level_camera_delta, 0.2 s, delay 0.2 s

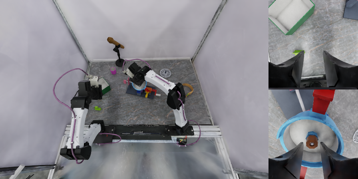R 7 812 528, -18 90 40, 55 -25 80, 37. L -291 735 393, 7 70 71, 99 0 -11, 39. Camera 971, -4 87 50, 100 5 0

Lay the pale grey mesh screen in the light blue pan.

R541422499502516507488 L500500500500500500501
